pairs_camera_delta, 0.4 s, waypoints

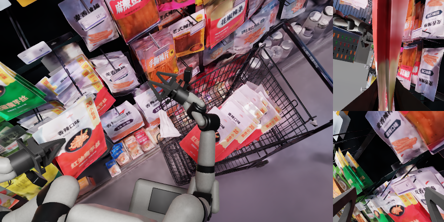R -40 -118 901, -84 -54 -3, 29 -50 82, 85. L -305 83 703, 63 -43 65, -77 -41 48, 17. Camera 1954, -11 -35 -93

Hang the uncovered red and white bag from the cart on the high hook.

R: position x=+144 y=+23 z=+67 rotation rx=-18.9 ry=+23.3 rz=+23.0 grip=+1 | L: grip=-6
